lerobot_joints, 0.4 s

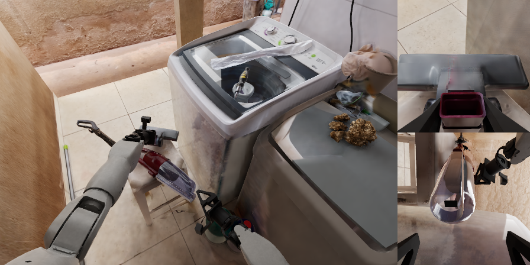R joints -13 -22 64 78 72 6 -13, 435 165 -274, 47 86 -20, 6 20 98, 90. L joints 16 26 -2 -50 22 18 9, 693 538 -299, 77 10 -63, 13 -99 1, 40. Torso joints -347. Base. Head 20 50. Camera 136 76 531, 60 21 -77, 33 -94 0
{"right_j1.pos": -12.7, "right_j2.pos": -21.5, "right_j3.pos": 63.9, "right_j4.pos": 77.5, "right_j5.pos": 72.3, "right_j6.pos": 5.8, "right_j7.pos": -13.3, "right_grip.pos": 100, "left_j1.pos": 15.8, "left_j2.pos": 26.3, "left_j3.pos": -1.5, "left_j4.pos": -50.1, "left_j5.pos": 22.0, "left_j6.pos": 18.0, "left_j7.pos": 9.0, "left_grip.pos": 45, "t1.pos": -346.7, "forward.pos": 0.0, "left.pos": 0.0, "turn_left.pos": 0.0, "pan.pos": 19.7, "tilt.pos": 50.1}

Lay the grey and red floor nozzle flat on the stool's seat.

{"right_j1.pos": -12.7, "right_j2.pos": -21.5, "right_j3.pos": 63.9, "right_j4.pos": 77.5, "right_j5.pos": 72.3, "right_j6.pos": 5.8, "right_j7.pos": -13.3, "right_grip.pos": 100, "left_j1.pos": 19.0, "left_j2.pos": 25.2, "left_j3.pos": -2.8, "left_j4.pos": -41.0, "left_j5.pos": 20.8, "left_j6.pos": 10.8, "left_j7.pos": 10.1, "left_grip.pos": 0, "t1.pos": -346.7, "forward.pos": 0.0, "left.pos": 0.0, "turn_left.pos": 0.0, "pan.pos": 19.7, "tilt.pos": 50.1}
